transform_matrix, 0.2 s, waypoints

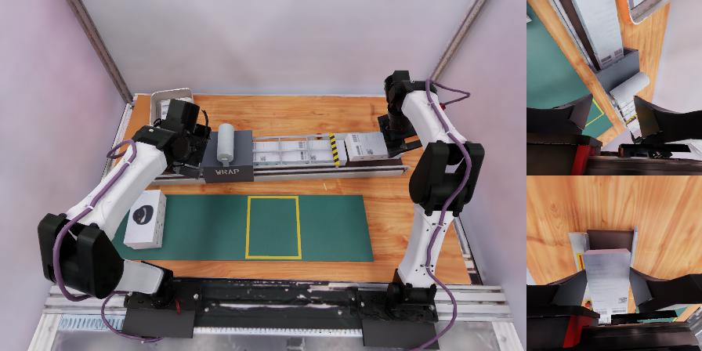R 459 -335 101, 14 -39 -91, -99 -14 -9, 79. L 352 223 178, 54 12 -83, 83 -22 51, 86. Camera -111 20 855, 50 4 -86, 5 -100 -2
right matrix: 0.087 -0.986 0.140 0.459 -0.911 -0.136 -0.389 -0.335 0.403 -0.094 -0.910 0.101; gripper: 0.079
left matrix: 0.121 0.830 0.544 0.352 0.967 -0.222 0.124 0.223 0.224 0.511 -0.830 0.178; gripper: 0.086

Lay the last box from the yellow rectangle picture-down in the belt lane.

right matrix: 0.071 -0.997 0.018 0.463 -0.874 -0.071 -0.480 -0.350 0.480 0.018 -0.877 0.095; gripper: 0.066
left matrix: -0.035 0.937 0.347 0.341 0.920 -0.106 0.378 0.278 0.392 0.332 -0.858 0.139
